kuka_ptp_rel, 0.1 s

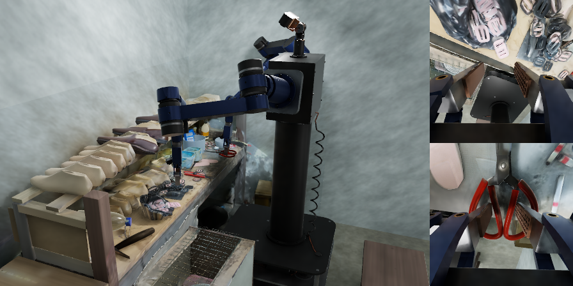R joints -38 39 -86 -104 -44 -138, 433 -454 34, 6 0 -100, 15 -99 0, 37. L joints 17 53 -96 -79 61 -99, 416 226 145, 4 -6 -100, 42 -90 7, 49. Camera -350 1651 911, 36 -87 -34, -93 -38 0

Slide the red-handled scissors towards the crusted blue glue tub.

R: PTP_REL {A1 -0.40, A2 0.67, A3 0.86, A4 -0.10, A5 0.39, A6 -0.04}
R: GRIP(24.8)
L: PTP_REL {A1 -0.45, A2 5.70, A3 5.33, A4 0.02, A5 0.63, A6 2.94}
L: GRIP(50.4)
